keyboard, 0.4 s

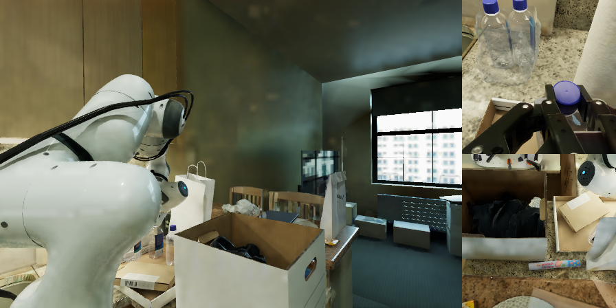R -455 321 1028, -76 52 38, 45 1 89, 28. Camera 514, 0 0 100, 100 1 0

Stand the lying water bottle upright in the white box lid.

> r1 x28
